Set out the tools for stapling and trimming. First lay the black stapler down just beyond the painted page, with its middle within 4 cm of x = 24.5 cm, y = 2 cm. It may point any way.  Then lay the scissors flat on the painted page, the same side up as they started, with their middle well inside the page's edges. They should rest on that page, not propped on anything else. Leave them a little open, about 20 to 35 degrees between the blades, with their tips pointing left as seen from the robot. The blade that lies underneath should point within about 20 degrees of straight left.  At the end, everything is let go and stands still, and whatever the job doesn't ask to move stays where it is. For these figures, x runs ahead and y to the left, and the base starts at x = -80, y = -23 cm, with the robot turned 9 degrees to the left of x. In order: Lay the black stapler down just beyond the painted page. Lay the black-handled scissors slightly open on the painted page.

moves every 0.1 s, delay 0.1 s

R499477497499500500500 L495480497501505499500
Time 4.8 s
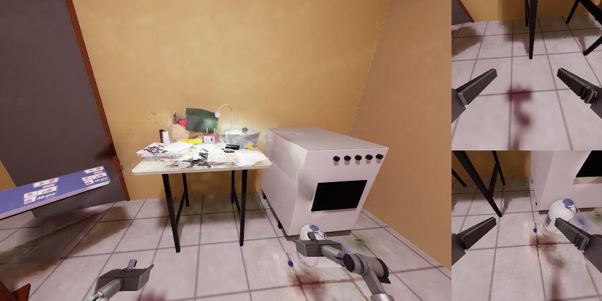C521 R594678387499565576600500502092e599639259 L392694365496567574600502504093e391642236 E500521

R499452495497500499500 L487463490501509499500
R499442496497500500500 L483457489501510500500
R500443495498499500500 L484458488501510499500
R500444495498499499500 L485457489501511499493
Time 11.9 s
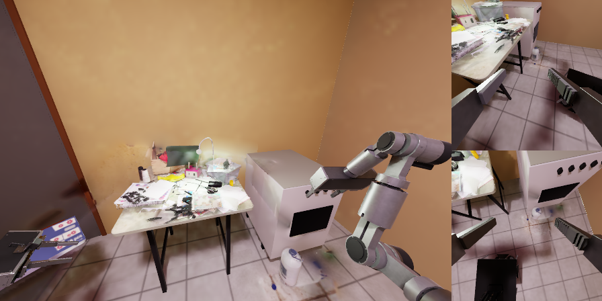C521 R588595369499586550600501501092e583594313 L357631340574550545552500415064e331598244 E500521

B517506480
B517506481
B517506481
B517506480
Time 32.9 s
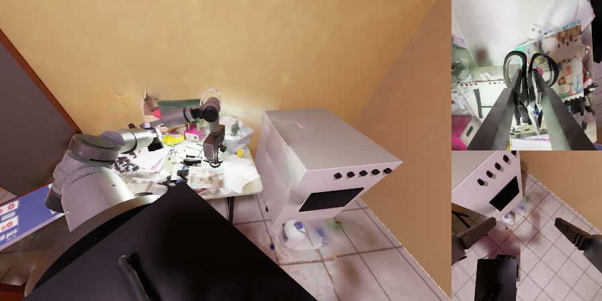C542 R652590270533586538575501434092e611588232 L483638380499600501472500404015e418582373 E542542

L504517484500481500490e504515495
L504516484500482500490e502515494
L503515484500483500490e502513495
L503512486500485499490e501512495
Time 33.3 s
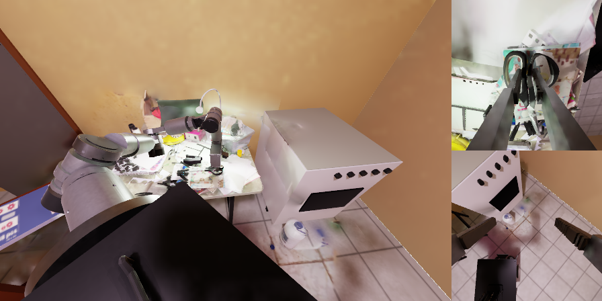C542 R652590270533586538575501434092e611588232 L485646373499600501504501400015e419589371 E542542

L503509489500489499490e501509496
L502506493500494500490e502505498
L500502498e501502499
hold
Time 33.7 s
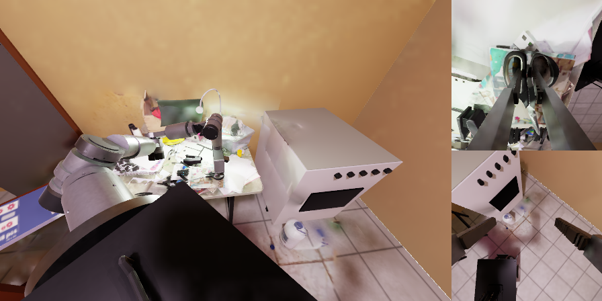C542 R652590270533586538575501434092e611588232 L485649370500600501514501401015e420592369 E542542

hold
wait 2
L500502500
L500504500
L500504500
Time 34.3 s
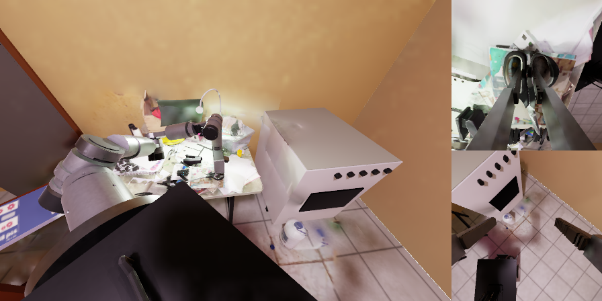C542 R652590270533586538575501434092e611588232 L485649370500600501515501401015e420592369 E542542

L500504500
L500502500
L500502500
L500504500
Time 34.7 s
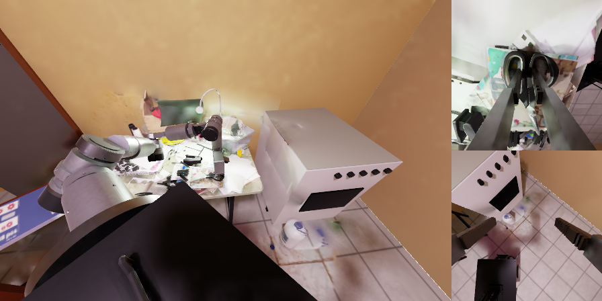C542 R652590270533586538575501434092e611588232 L486650370500600501515501401015e419592369 E542542

L500505500
L500504500
L500500500
L500500500
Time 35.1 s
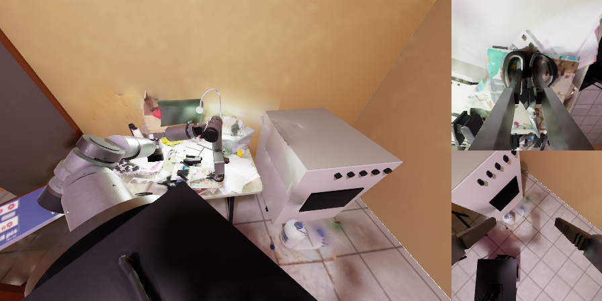C542 R652590270533586538575501434092e611588232 L486651370500600501514501401014e419593369 E542542

L500500500
L500499500
L499498499
hold
L500499500
L500498500
L500498500500500500540
L500500500500500500540
L500500500500500500540
L500500500500500500540
L500500500500500500539
